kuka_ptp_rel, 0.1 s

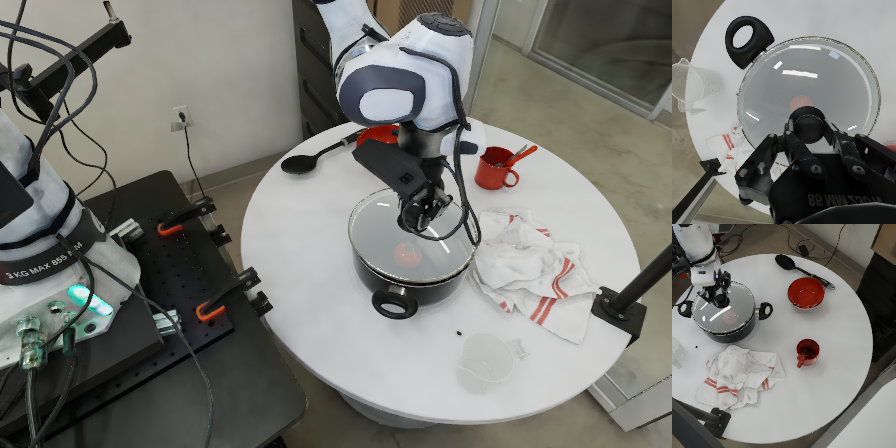R joints 5 36 -18 -125 22 158 -30, 522 -147 162, -1 -3 -100, -1 100 -3, 46. Camera 141 -474 690, 36 56 -75, 82 -56 -3

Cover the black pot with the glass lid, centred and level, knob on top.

PTP_REL {A1 -0.03, A2 -0.01, A3 0.04, A4 -0.03, A5 -0.08, A6 0.03, A7 0.07}
GRIP(5.2)
